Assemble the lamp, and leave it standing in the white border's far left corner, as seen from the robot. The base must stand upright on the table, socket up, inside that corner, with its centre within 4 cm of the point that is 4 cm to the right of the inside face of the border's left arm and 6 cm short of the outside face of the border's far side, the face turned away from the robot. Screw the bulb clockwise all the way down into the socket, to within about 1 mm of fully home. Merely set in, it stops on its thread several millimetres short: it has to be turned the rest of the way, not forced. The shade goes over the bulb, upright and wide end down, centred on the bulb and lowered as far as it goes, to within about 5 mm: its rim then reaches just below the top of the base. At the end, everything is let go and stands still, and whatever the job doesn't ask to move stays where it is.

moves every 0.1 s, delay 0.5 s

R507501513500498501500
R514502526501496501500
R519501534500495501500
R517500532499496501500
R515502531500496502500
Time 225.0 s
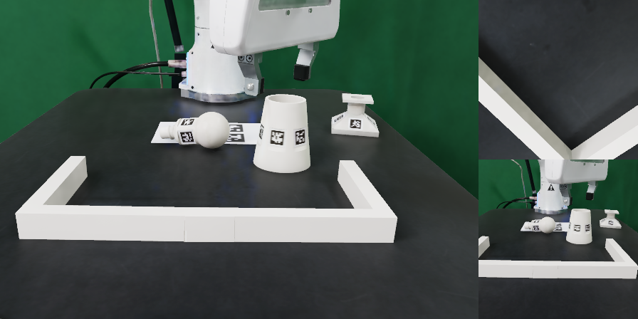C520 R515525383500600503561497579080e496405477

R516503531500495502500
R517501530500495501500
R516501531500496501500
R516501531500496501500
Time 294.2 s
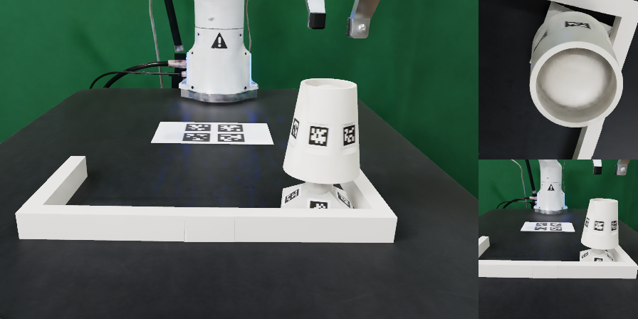C520 R528510378500600500525500403079e514405483

done
